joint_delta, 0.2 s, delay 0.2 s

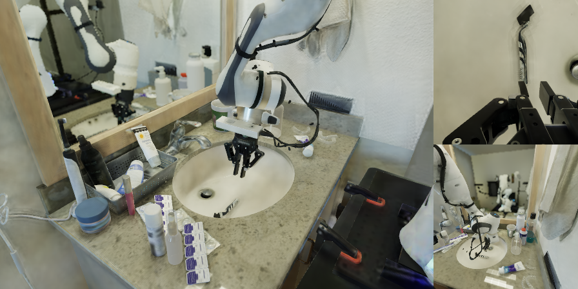R joints 1 36 -9 -124 43 147 38, 512 -42 -25, -4 30 -95, 100 9 -1, 21. Camera 112 575 504, 54 -68 -50, -78 -62 0

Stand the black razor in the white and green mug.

R429611561583549472402513
